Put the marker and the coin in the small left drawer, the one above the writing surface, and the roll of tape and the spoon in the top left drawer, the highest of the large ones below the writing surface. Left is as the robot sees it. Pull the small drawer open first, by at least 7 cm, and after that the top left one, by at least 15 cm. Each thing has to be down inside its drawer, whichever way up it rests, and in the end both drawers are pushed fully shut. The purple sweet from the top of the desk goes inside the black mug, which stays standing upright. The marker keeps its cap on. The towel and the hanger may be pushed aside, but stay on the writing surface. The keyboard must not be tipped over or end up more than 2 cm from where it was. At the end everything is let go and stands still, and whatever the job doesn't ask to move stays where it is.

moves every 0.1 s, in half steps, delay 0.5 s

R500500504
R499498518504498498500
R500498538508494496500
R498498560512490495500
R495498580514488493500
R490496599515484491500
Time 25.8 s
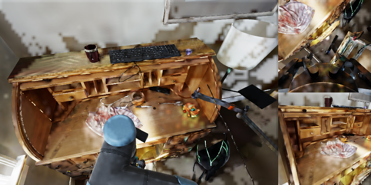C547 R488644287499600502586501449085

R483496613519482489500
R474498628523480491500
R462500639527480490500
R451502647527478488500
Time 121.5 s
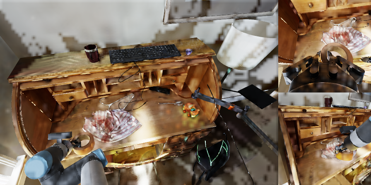C547 R406682321492580559600504507024

R502506498
R502504498
R502504500
R502504500
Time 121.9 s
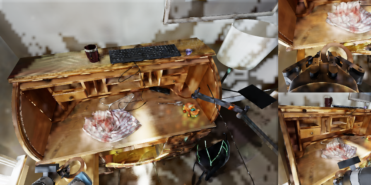C547 R395705296498581559600500503024

hold
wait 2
R498514500
R498526502
R496534502
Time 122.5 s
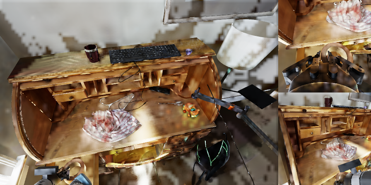C547 R395706295498581559600500503024

R498526502
R496526502
R496526502
R496532502
R496524502
R496524502
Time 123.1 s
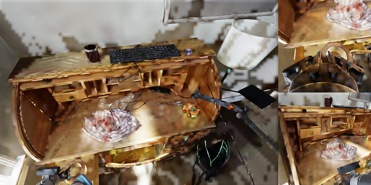C547 R395710295498581559600500503024

R494526502
R494532502
R494524502
R494524504
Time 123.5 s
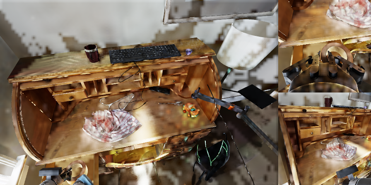C547 R394715295499581559600500503024

R494526504
R494532504
R494524502
R494524504
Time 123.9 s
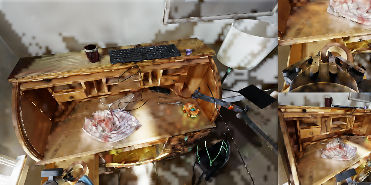C547 R394721295499581559600499503024

R494524506
R494530508
R494524506
R494524508
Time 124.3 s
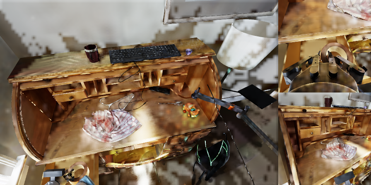C547 R393726296499581559600500503024

R495526510
R495530512
R495524510
R495522512
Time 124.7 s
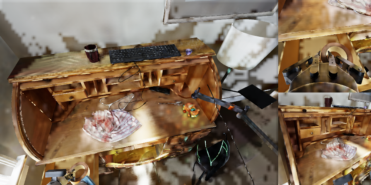C547 R393731296499581559600500503024

R495524516
R495528518
R497522514
R497522514
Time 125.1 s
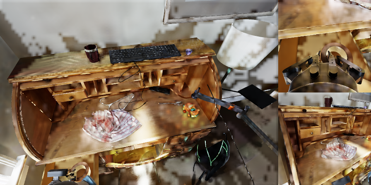C547 R392736298499581559600500503024

R497524516
R495528518
R495522514
R497518512
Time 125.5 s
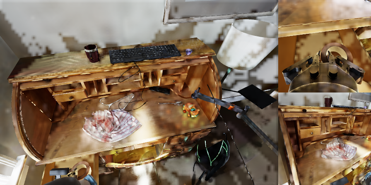C547 R392740300499581559600500503024

R497514510
R498514508
R496510506
R498508506
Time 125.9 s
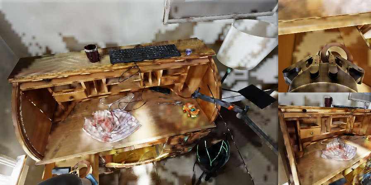C547 R391745302499581559600500503024

R498506506
R500506504
R498506502
R500504502498500500514
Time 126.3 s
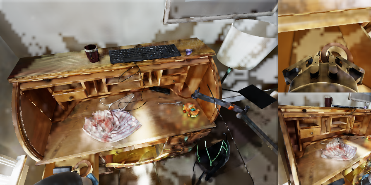C547 R391747303498581559600500503024

R500504502498500500512
R500504500498500500520
R500504500500500500513
R500502500500500500507
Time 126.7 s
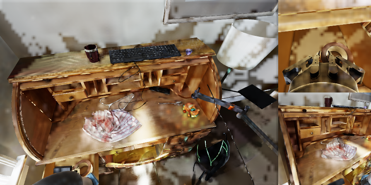C547 R391748304498581559600500503024

hold
R500488498
R500476494
R502466492
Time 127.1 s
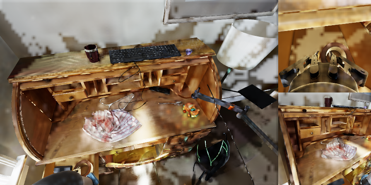C547 R391749304498581559600500503040

R500470492
R501470490
R501470488
R501464486
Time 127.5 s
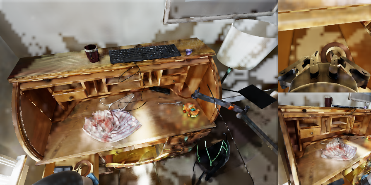C547 R391747304498581558600500503044

R499470490
R499470488
R501470488
R503464484
